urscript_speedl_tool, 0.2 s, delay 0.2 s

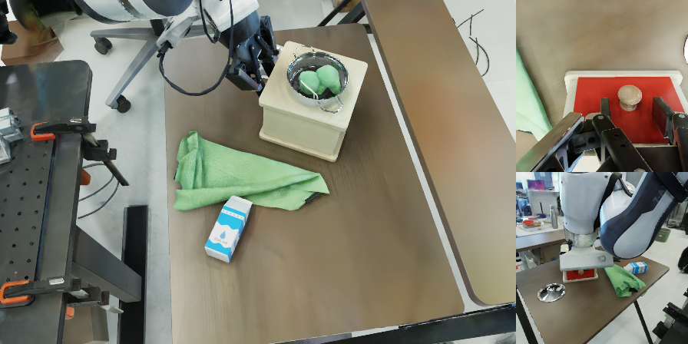R 20 552 465, 40 90 -16, 36 0 93, 46. Camera 624, 0 89 46, 100 0 0

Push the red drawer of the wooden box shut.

speedl(in_tool([0.080, -0.063, -0.099, 0.13, 0.11, 0.37]), a=5)
rq_move(49)
